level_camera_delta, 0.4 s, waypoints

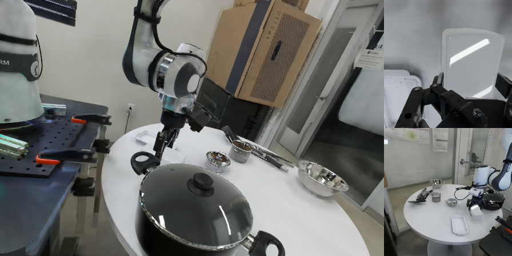R 1 344 567, -1 100 -2, -30 -3 -95, 79. Camera 397, 11 36 93, 96 -28 0

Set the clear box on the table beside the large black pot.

R500503504503500499460
